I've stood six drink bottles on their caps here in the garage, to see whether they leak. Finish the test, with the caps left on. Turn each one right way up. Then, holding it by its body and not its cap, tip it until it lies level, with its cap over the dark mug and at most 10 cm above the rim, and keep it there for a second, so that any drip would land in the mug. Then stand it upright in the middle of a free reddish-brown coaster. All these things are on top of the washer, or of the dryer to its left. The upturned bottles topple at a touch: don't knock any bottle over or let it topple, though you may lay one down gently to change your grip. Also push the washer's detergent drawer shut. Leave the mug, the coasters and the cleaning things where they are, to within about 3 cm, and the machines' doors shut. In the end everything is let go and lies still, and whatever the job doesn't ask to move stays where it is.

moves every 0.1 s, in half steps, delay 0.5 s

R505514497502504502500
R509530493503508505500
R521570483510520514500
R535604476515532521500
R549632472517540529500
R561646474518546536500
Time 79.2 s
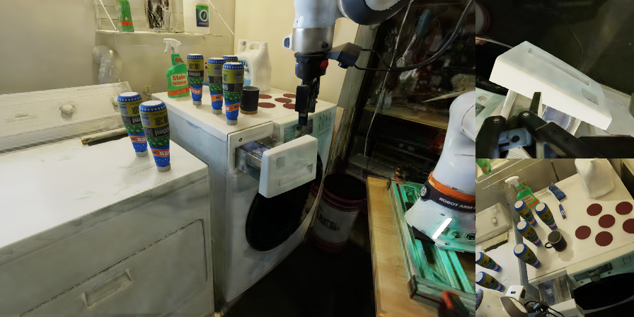C530 R549555397513599505455510411088e656460371

R556634491516544537500
R549618510514540539500
R519580540509530532500
R496550560506520523500
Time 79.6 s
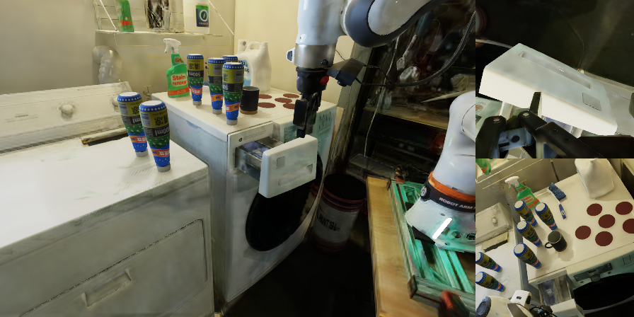C530 R550566395509599507447511416088e657461370

R452520591505512515500
R414506613505508509500
R386504629502504502500
R368506640
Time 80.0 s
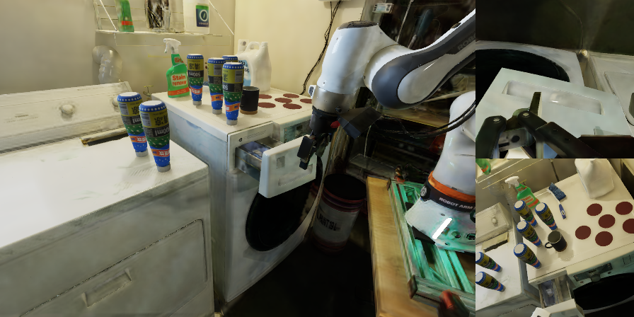C530 R556587393494599513430505429088e660461366

R361510645
R358510650
R371512636
R386512618
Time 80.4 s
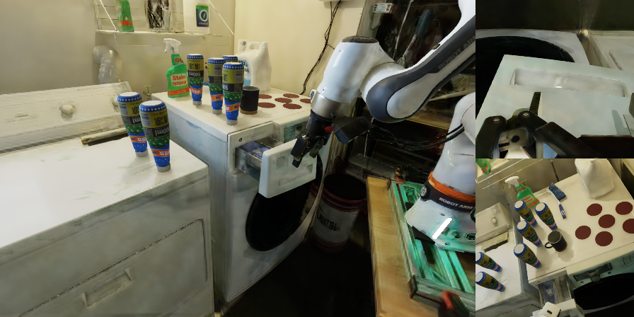C530 R552590405486598517425501434088e654461368

R409512594
R428512577
R445510560
R457504551
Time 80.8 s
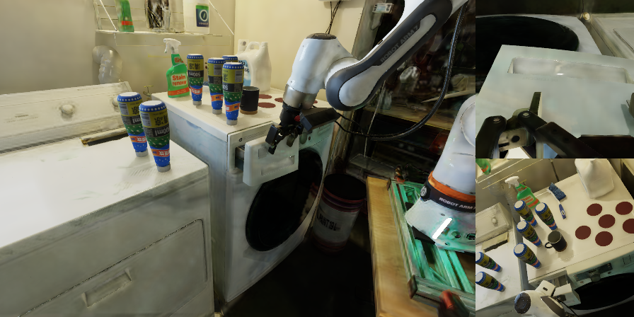C530 R536590423486598516424500435088e638461379

R470500542
R478498535
R478496535504496501500
R478496535504496503500
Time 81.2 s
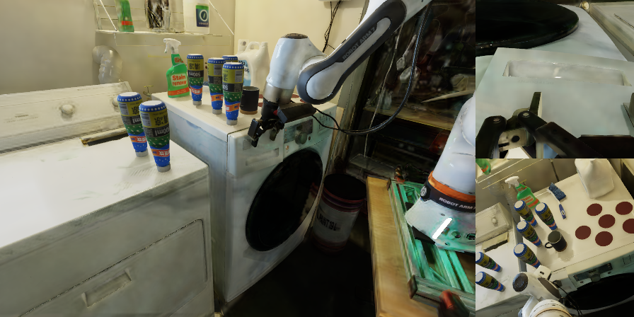C530 R524591434487598515424499436088e627465388

R478496535504496503500
R478496535504496503500
R478496535504496503500
R478496535504496503500
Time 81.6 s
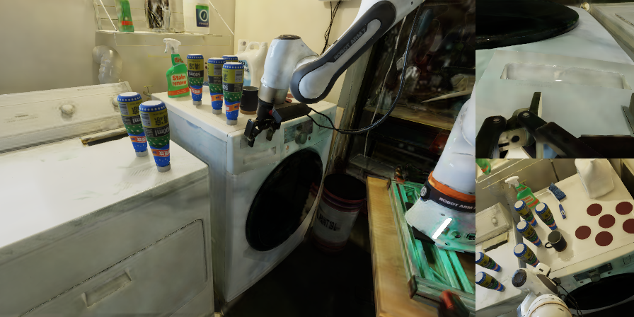C530 R522592436488598514423500436088e625466390

R488496520
R497498508502498500500
R515496486
R533496463500500500500
R544466443
R551432430502500500500
R532408422508498501500
R518400420514494498500
R474412418525490496500
R435428420536488494500
R394450431545490496500
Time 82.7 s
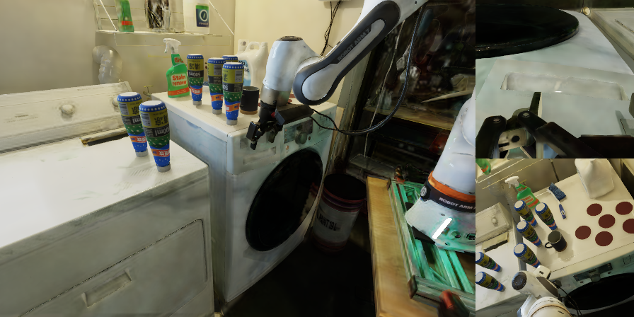C530 R525592432489598514424500435088e627465388

R362464440551494501500
R342480450553500509500
R333492457554504515500
R332500463554510526500
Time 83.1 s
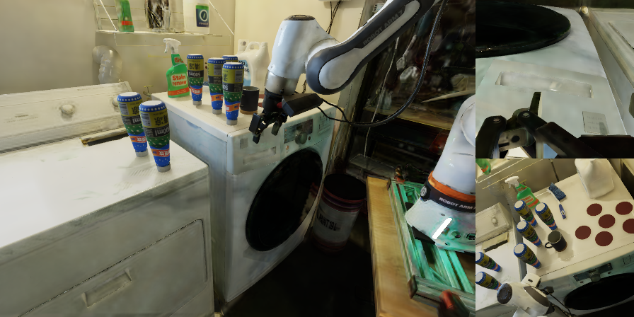C530 R524579420488597520428506431088e634462380

R334502463555512534500
R340502462556514542500
R346500463554514550500
R356498465551512556500
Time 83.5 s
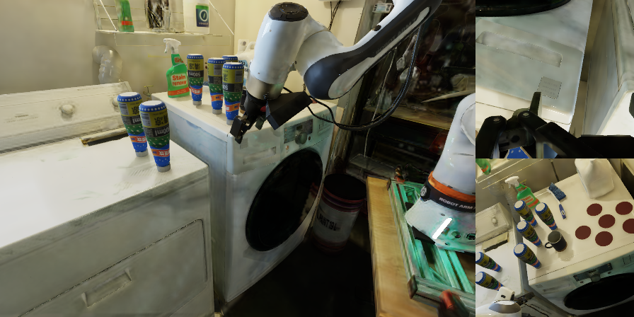C530 R507572409485588545432524431088e626465380

R362498466550508561500
R370496467548504565500
R376494468547500567500
R388492468543496566500
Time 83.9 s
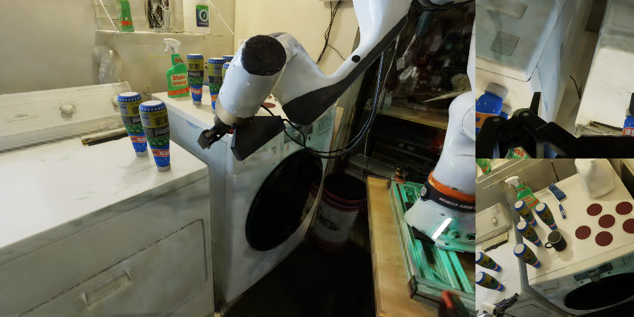C530 R486571402474568569425531441088e608473382

R396490470542492564500
R417490476534492552500
R434490483525492541500
R455488490516496525500
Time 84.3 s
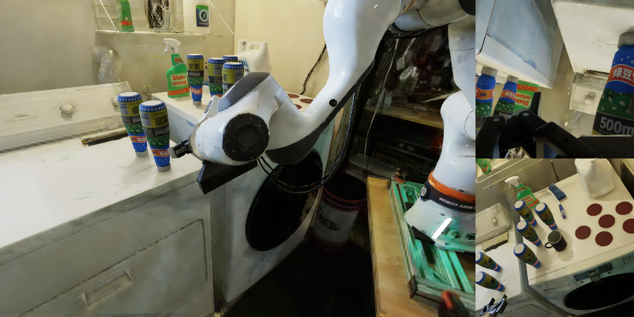C530 R469571396460539583416521450088e593485376

R470484497509498516500
R482482499507500509500
R486482500505500507500
R490484500505500507500
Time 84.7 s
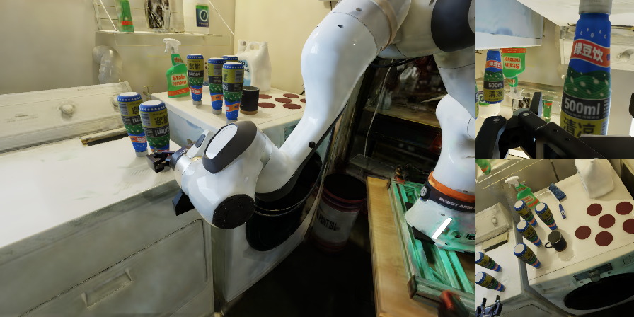C530 R457571391450510586414506449088e583497369

R492488499505500505500
R494492499505500505500
R496498499
hold
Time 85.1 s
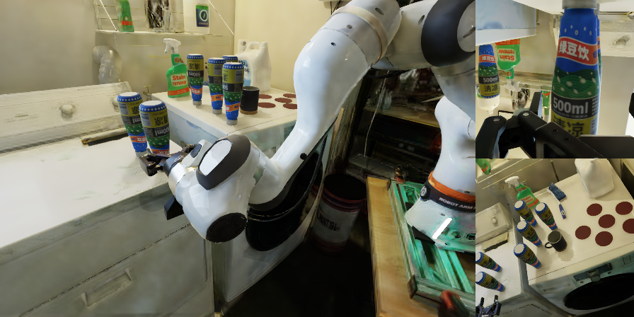C530 R453571390448504586414502448088e581502368

hold
hold
hold
hold
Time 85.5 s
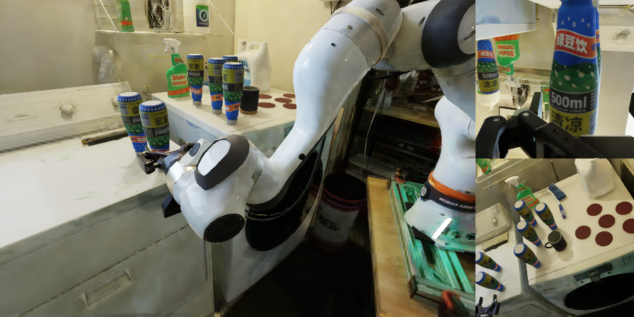C530 R453569390448501586414501448088e580503367

hold
hold
R490500523
R480498547
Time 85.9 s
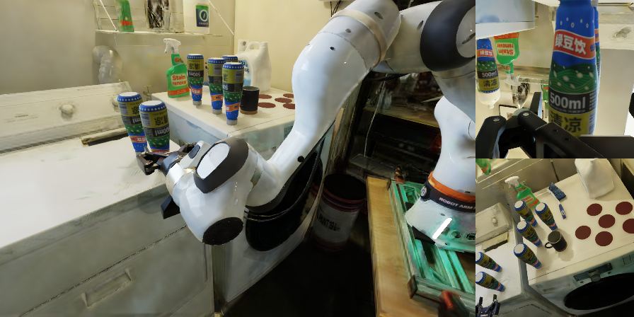C530 R452570390448500586414501448088e580504366

R465500571
R451504585
R447508584
R446510576497496495500
R456510555497496495500
R463510538497496495500
R475510518497498493500
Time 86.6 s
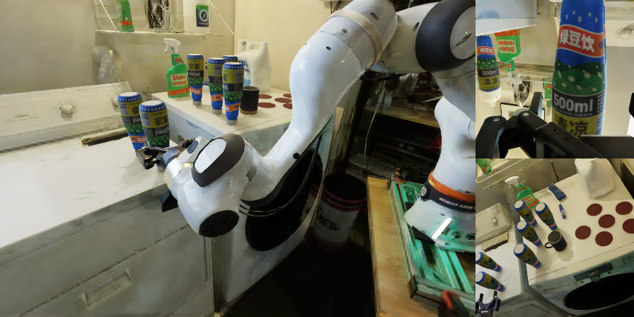C530 R450568396449498586414501449088e579504368

R481508507499498494500
R486508500499498494500
R488508498499498494500
R490508498499498492460
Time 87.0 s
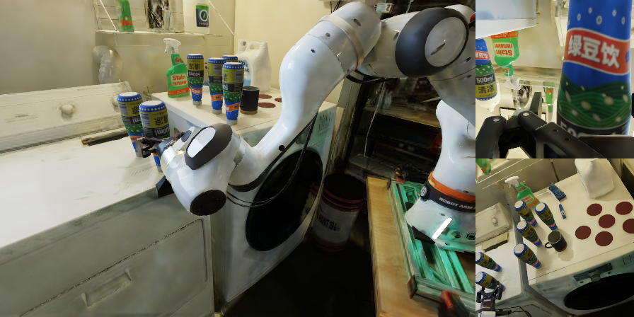C530 R444568408449498586414499449088e578507372

R490506496499498492460
R492506497499498494460
R496504497499498496460
R500488500498500498460
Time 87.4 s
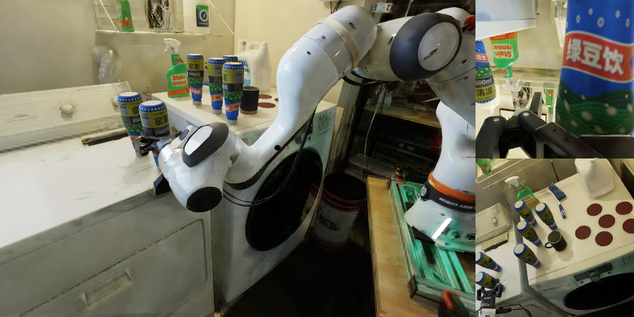C530 R443568409449498586414498449088e577508373

R502472500498500500460
R505436505504502490460
R510402510510502479460
R522378524522506453490
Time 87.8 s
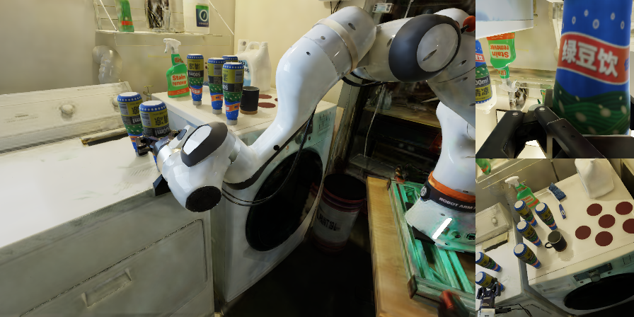C530 R442569409448499585415501448067e577509373

R534370538532510430490
R546386551540512411490
R555406558544514400490
R560428561547514394490
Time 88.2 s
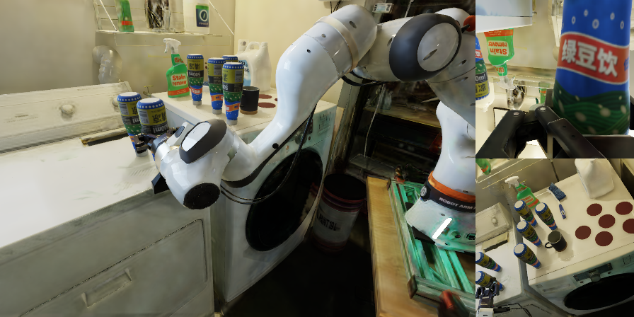C530 R441565409448498585415504448066e577507373

R562440562547514392490
R564448562545512390490
R564452562543512390490
R566452562542512387490
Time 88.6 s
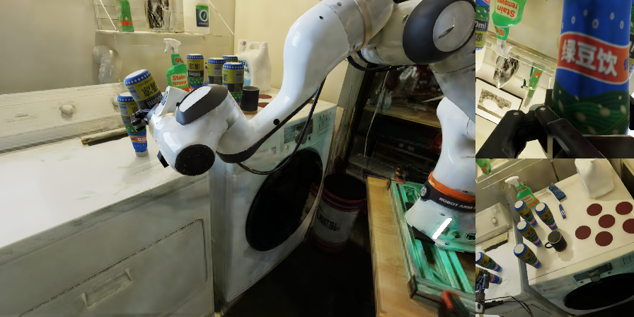C530 R441547413451499587420541456066e581500374

R566452562542512387490
R566454562540512387490
R568456563538512387490
R568458563534514386490
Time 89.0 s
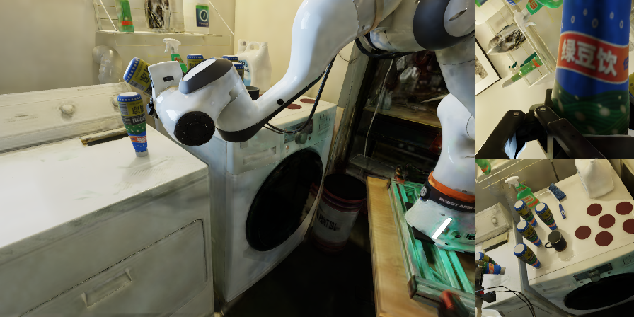C530 R445537422457500590452585478066e585494376

R568458563534514388490
R569458561532514388490
R571458561530514387490
R573460561528516385490
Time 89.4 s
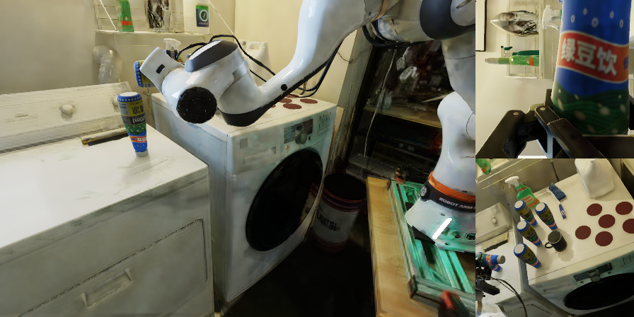C530 R450530431463500593506600503066e588490378

R573460561528516385490
R571464557524516395490
R570468551521516404490
R563476537515514427490
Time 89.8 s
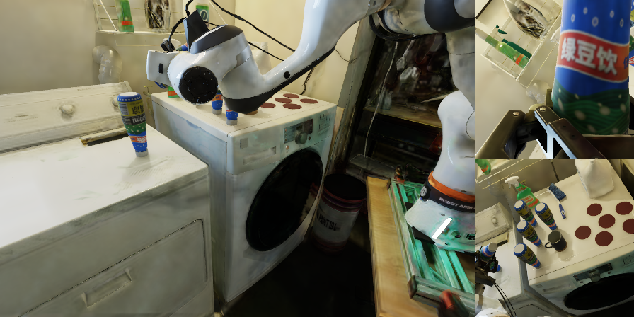C530 R456524440470499595560577520066e591486379

R554484526509512447490
R547492512503510470490
R542498505499508484490
R538502501497508493490
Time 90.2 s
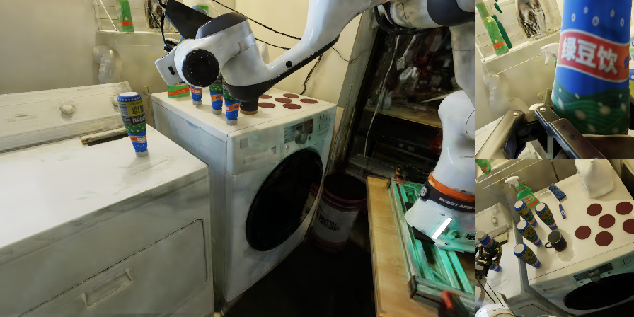C530 R462518450475499597593528524066e594484381

R538502501496506497490
R538502501496506501490
R536500500494506501490
R533498500496506501490
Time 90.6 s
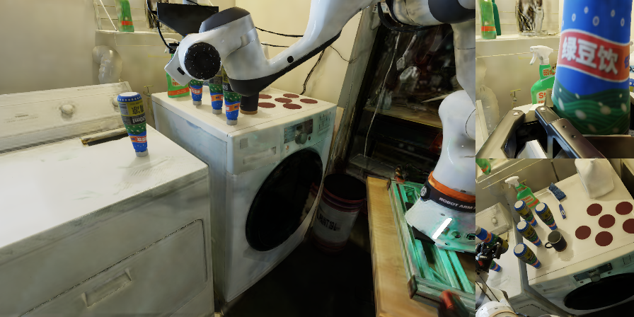C530 R465515454478498597597500522066e595483382

R523498498
R513500496
R503504496
R498504498
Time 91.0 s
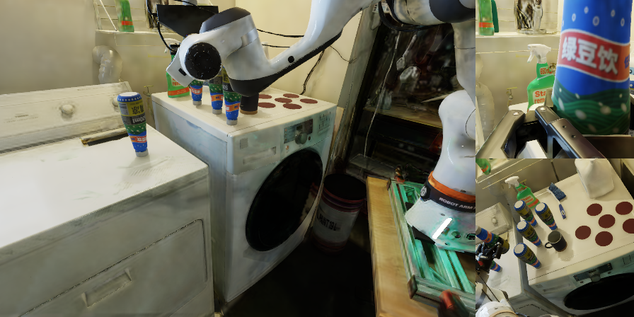C530 R467516454479498598598498521066e596482382

R496502499
R496500501
R496500501
R494500501
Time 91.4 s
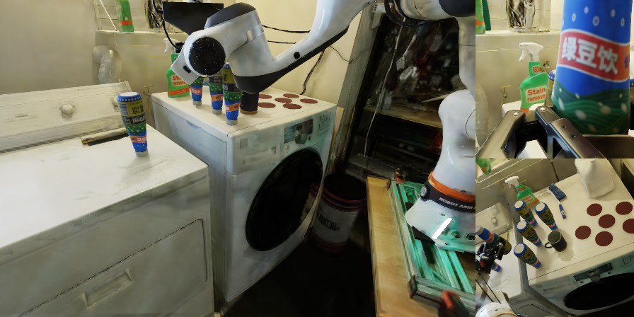C530 R470515454481500598598498519066e598480381

R494500501
R494500501
R494500501
R494500501
R494500501
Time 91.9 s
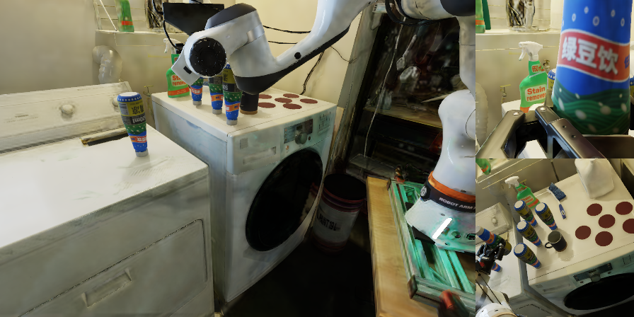C530 R471516454481500598598498519066e598480381

R494500501
R494500501
R496500501
hold
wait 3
